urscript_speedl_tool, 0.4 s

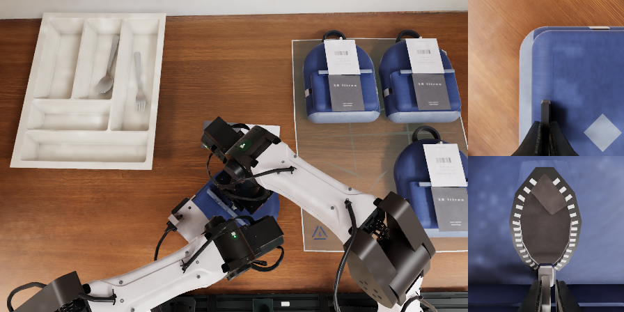R -3 814 175, -13 98 -15, 72 -1 -70, 11. L -79 808 98, -31 90 29, 69 1 72, 6. Camera 896, -2 95 32, 100 2 0

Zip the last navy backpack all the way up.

speedl(in_tool([0.080, -0.001, -0.014, 0.02, 0.12, 0.00]), a=5) # right
rq_move(255) # right
speedl(in_tool([-0.001, 0.002, 0.001, 0.01, -0.03, -0.01]), a=5) # left
rq_move(255) # left
